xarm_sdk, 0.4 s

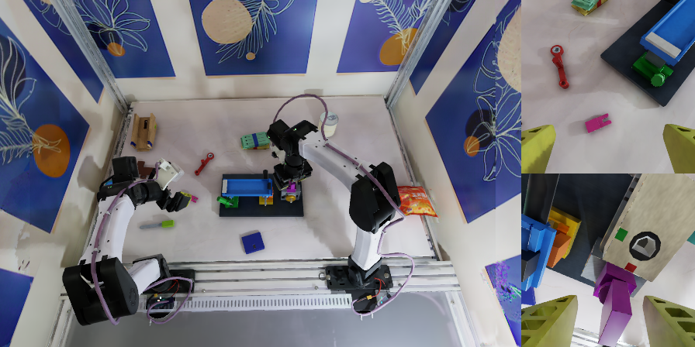R 280 -107 121, -1 1 -100, 42 -91 -2, 49. L 260 249 142, 47 -55 -69, -75 -66 1, 85. Camera -169 -15 949, 51 1 -86, -2 -100 -2
right.set_servo_cartesian([279.8, -107.2, 120.9, -179.0, 0.2, 24.9])
right.set_gripper_position(452)
left.set_servo_cartesian([260.5, 248.6, 142.4, 178.9, -46.1, -48.1])
left.set_gripper_position(778)

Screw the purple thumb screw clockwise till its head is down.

right.set_servo_cartesian([281.3, -108.2, 122.9, -179.7, -0.2, 81.3])
right.set_gripper_position(459)
left.set_servo_cartesian([260.6, 248.5, 142.5, 178.9, -46.2, -48.1])
left.set_gripper_position(782)
